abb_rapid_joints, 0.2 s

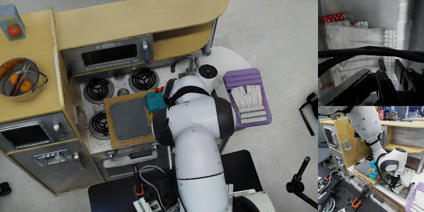R joints -2 69 -13 -91 30 154 -126, 594 -160 -27, -3 1 -100, -100 -3 2, 17. Camera -21 131 1462, 41 -8 -91, -19 -98 0
MoveAbsJ [-1.5,69.1,-12.7,-90.5,30.1,154.5,-126.1], vmax, fine, tool0;
g_MoveTo 17.4;

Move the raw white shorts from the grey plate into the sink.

MoveAbsJ [-0.7,70.2,-14.4,-88.1,28.8,151.5,-124.6], vmax, fine, tool0;
g_MoveTo 29.2;
